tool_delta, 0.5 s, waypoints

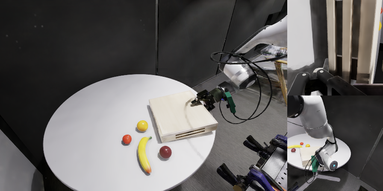R 270 532 619, -85 50 -17, -50 -86 -7, 88. Camera 585, -2 57 82, 100 4 0

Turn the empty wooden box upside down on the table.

R495489480504498498501
